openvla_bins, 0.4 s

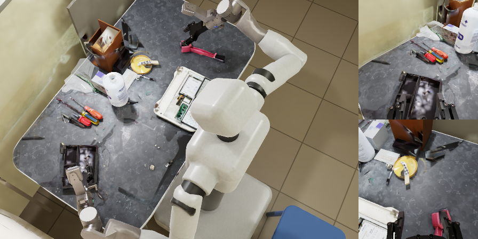R 27 -366 1748, -67 25 70, 12 -89 44, 64. L -386 187 1524, -30 -62 73, 95 -29 15, 54. Camera 1649, 0 -39 -92

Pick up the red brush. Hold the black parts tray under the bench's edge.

157 128 156 109 170 107 200 137 139 152 116 140 144 165
